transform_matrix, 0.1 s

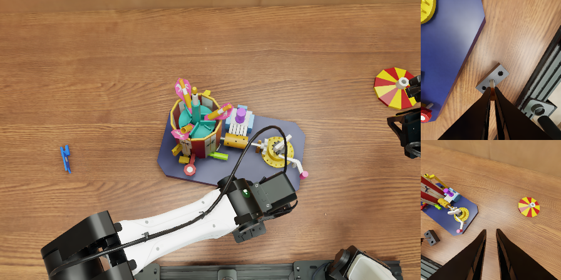R 282 -322 259, 57 22 -79, 34 -94 -1, 17. L 128 -39 75, 4 -12 -99, -95 -32 0, 8. Camera 30 36 886, 33 -1 -94, -2 -100 0
right matrix: 0.746 0.340 0.572 0.282 0.261 -0.940 0.219 -0.322 0.613 -0.014 -0.790 0.259; gripper: 0.017
left matrix: 0.318 -0.947 0.038 0.128 -0.939 -0.321 -0.123 -0.039 0.128 0.003 -0.992 0.075; gripper: 0.008

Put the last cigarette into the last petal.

left matrix: 0.321 -0.944 0.072 0.134 -0.930 -0.329 -0.163 -0.047 0.178 -0.015 -0.984 0.094; gripper: 0.000
